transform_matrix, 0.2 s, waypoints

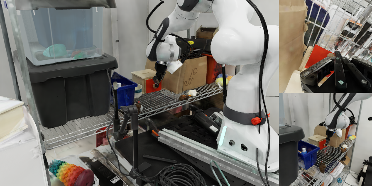R 721 -174 63, 27 1 -96, -46 88 -13, 0. Camera -428 650 569, 80 -48 -37, -52 -85 -1
matrix: -0.843 -0.463 0.273 0.721 -0.480 0.877 0.006 -0.174 -0.242 -0.126 -0.962 0.063; gripper: 0.000

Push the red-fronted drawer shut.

matrix: -0.840 -0.461 0.285 0.748 -0.482 0.876 0.000 -0.176 -0.250 -0.137 -0.959 0.055
